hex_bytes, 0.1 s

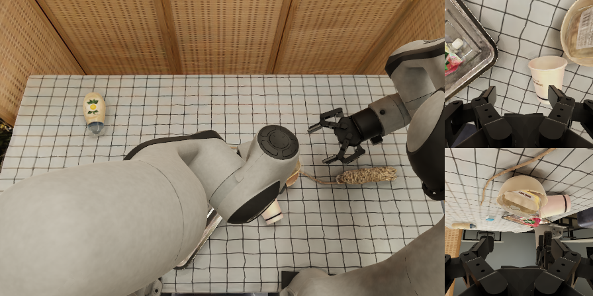R 261 713 299, -85 45 -28, 32 2 -95, 85. L 87 746 156, -2 100 -9, 95 4 30, 70. Camera 866, 1 93 38, 100 -1 0

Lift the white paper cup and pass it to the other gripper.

8008008008008008000007FD85D8157E18317A92BA
